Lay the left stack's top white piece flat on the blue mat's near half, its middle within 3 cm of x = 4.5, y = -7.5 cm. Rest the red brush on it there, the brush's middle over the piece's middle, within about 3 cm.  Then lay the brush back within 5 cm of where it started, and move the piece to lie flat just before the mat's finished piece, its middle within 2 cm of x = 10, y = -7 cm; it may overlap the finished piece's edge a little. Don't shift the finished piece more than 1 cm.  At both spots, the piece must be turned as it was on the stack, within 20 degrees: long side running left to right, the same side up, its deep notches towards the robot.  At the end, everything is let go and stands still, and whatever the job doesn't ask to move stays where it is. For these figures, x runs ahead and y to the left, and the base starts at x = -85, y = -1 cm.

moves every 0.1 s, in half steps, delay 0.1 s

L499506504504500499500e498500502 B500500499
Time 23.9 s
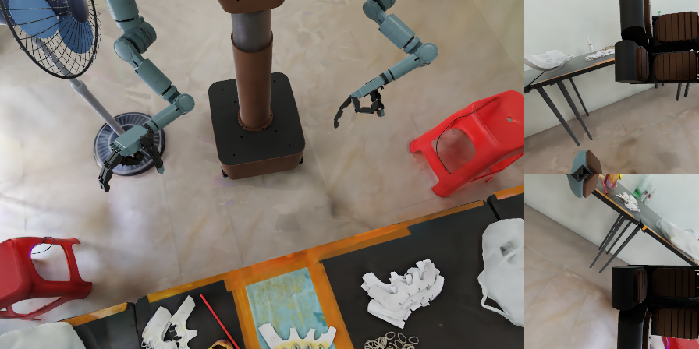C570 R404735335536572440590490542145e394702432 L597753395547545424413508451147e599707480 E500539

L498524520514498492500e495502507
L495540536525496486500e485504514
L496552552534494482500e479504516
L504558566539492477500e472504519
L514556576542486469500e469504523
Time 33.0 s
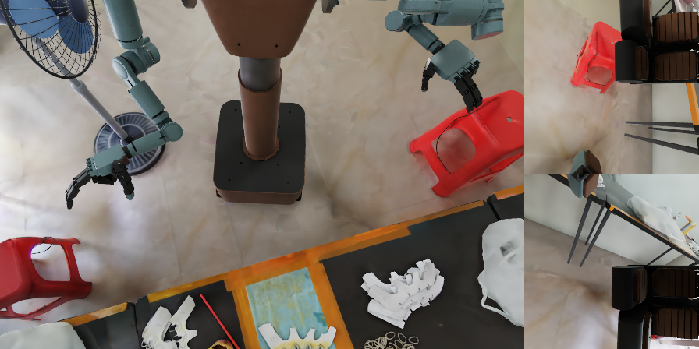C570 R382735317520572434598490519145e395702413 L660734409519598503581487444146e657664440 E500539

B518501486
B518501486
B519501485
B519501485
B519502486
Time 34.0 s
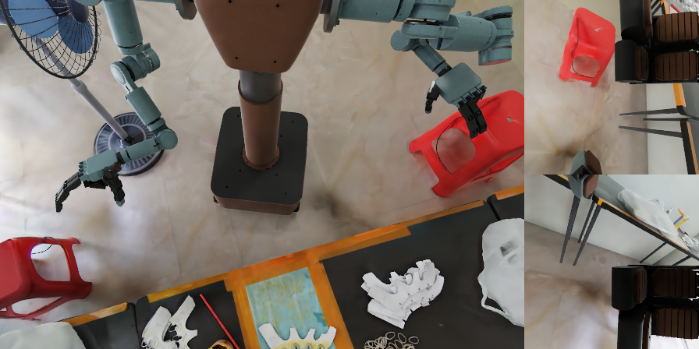C570 R375735313516572432599490512145e395702408 L659734386519598502577487438146e658664417 E500539

B519501486
B519501486
B519501486
B519501486
B519501485
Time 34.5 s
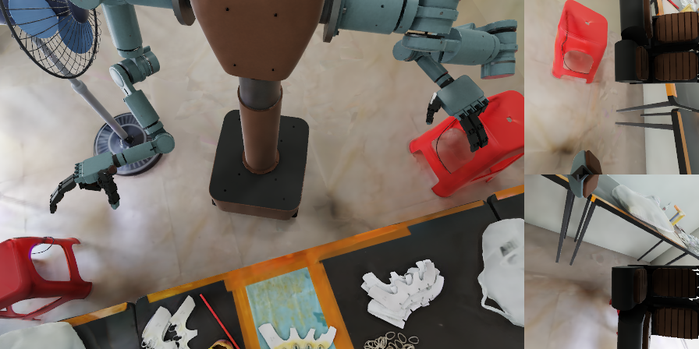C570 R371735311513572432599490509145e394702405 L657734375519598501575487436146e657664405 E500539

B519501485
B519501486
B518501486
B518501486
B518502486
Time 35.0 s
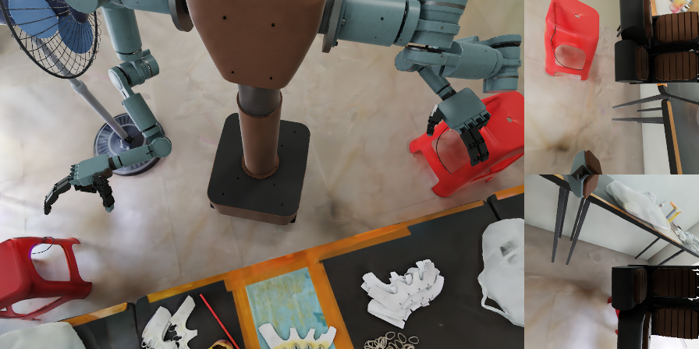C570 R368735310511572432599490505145e394702403 L656734364519598501573487433146e657664395 E500539

B519502485
B519502485
B519501486
B519501486
B519501486
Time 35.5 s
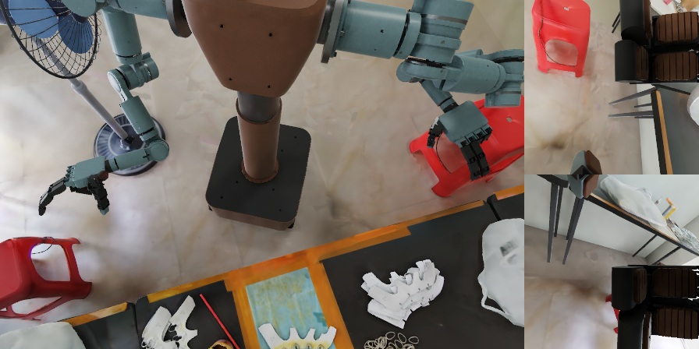C570 R364735308509572431599490502145e393702401 L654734353519598500571487431146e656664383 E500539

B519501486
B519501485
B519501485
B518501486
B518502486
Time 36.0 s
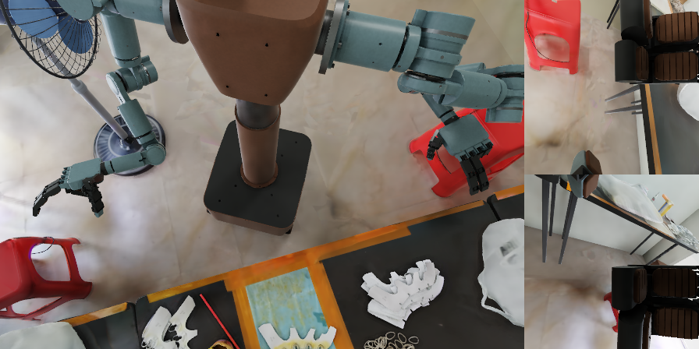C570 R360735307506572431599490498145e392702398 L651734340519598500568487428146e654664371 E500539

B518502486
B519502486
B519501485
B519501485
B519501486
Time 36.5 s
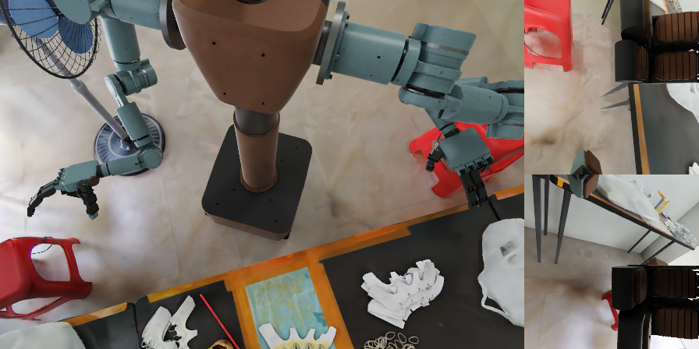C570 R357735306504572431599490495145e392702396 L649734330519598499566487426146e653664361 E500539

B519501486
B519502486
B519502486
B519502485
B518501485
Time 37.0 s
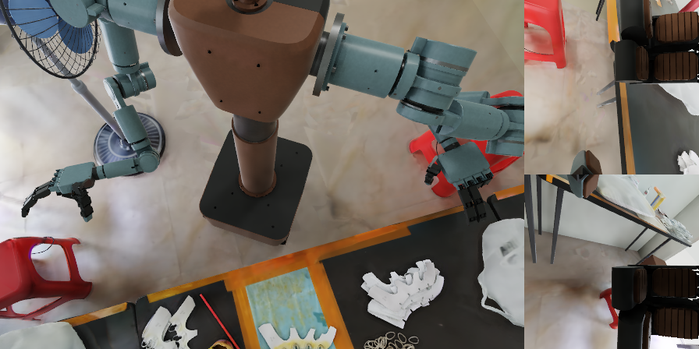C570 R353735304502572431599490492145e391702393 L645734319519598498563487424146e651664349 E500539

B518501486
B518501486
B519501486
B519502485
B519502485
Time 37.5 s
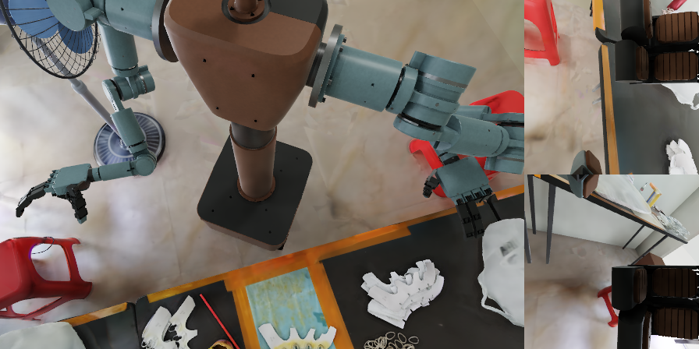C570 R348735303499572431599490488145e390702391 L641734307519598498561487422146e648664337 E500539

B519502486
B519501486
B519501486
B519501486
B519501485
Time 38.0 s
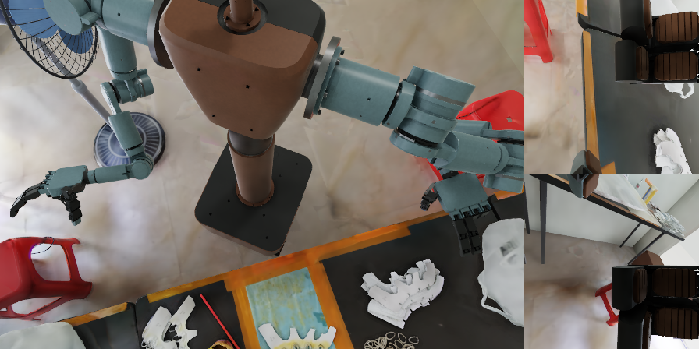C570 R345735303497572431598490485145e389702389 L638734297519598497558487420146e645664327 E500539

B519502485
B518502486
B518502486
B518501486
B519501486
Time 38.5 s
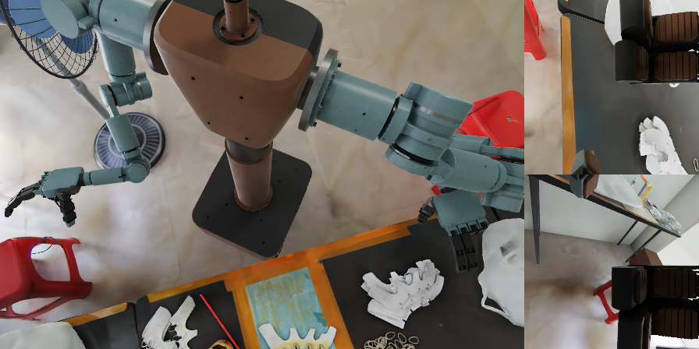C570 R341735302495572431598490482145e388702387 L634734286519598496555487418146e642664316 E500539

B519501485
B519502485
B519502486
B519502486
B519501486
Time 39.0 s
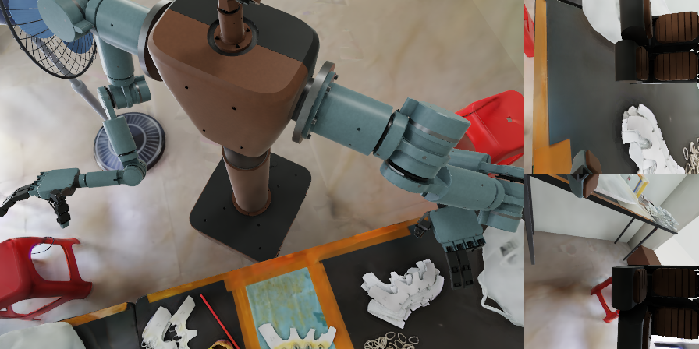C570 R337735301492572431597490478145e387702384 L629734276518598496552487416146e638664305 E500539

B519501486
B519501486
B518502485
B518502485
B518502486
